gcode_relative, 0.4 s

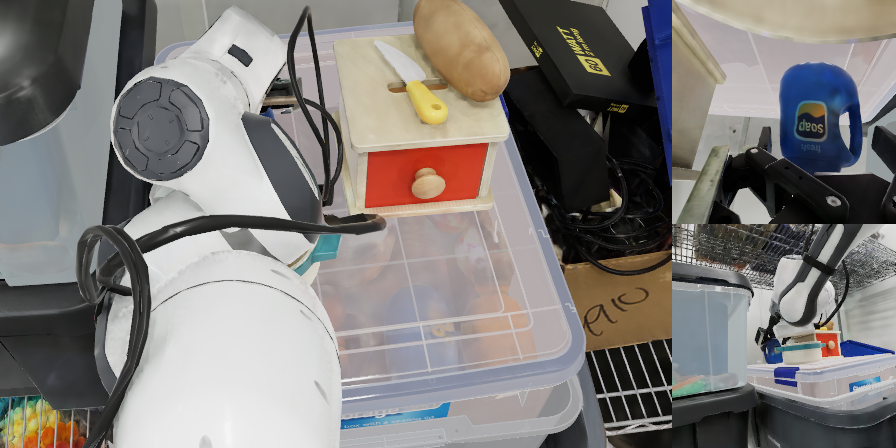R 860 57 316, 76 -9 -65, 1 99 -12, 88. Camera 146 -5 1009, 61 -4 -79, -6 -100 0

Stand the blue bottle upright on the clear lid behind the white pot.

G91 G1 X0.1 Y0.2 Z0.4 A0.1 B-0.1 C0.0 S88.4
